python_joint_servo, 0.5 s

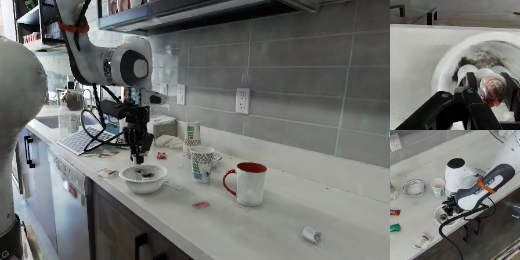R joints 31 4 4 -143 0 149 29, 387 278 115, 1 3 -100, -8 100 3, 30. Camera 29 -424 366, 63 75 -20, 77 -63 3
arm.servo_j([0.543, 0.068, 0.069, -2.503, 0.007, 2.600, 0.513])
arm.gripper.move(0.030)

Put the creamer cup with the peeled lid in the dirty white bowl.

arm.servo_j([0.578, 0.214, 0.066, -2.431, -0.054, 2.642, 0.632])
arm.gripper.move(0.000)
